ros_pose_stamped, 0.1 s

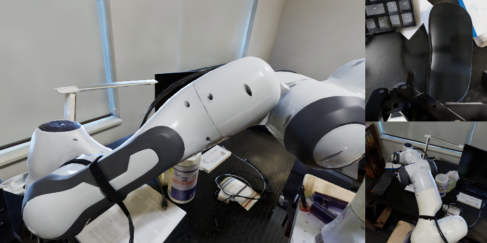R 625 538 78, 8 29 -95, 99 -11 5, 88. Camera 235 553 596, 50 -73 -47, -80 -60 8
pose: {position: {x: 0.6246, y: 0.5384, z: 0.0784}, orientation: {x: -0.734, y: -0.661, z: -0.131, w: 0.082}}
gripper: {position: 0.0880}

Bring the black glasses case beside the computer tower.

pose: {position: {x: 0.6384, y: 0.5481, z: 0.0493}, orientation: {x: -0.733, y: -0.664, z: -0.130, w: 0.064}}
